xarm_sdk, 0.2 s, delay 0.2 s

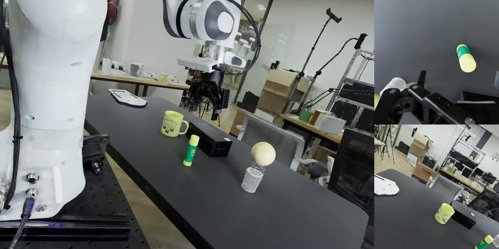R 429 90 203, 4 -8 -100, -13 99 -8, 85. Camera -37 -428 398, 59 74 -32, 81 -53 26
arm.set_servo_cartesian([429.1, 89.6, 202.5, -175.4, 1.6, -172.2])
arm.set_gripper_position(850)

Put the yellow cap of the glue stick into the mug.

arm.set_servo_cartesian([444.1, 109.0, 180.6, -178.7, 0.6, -167.4])
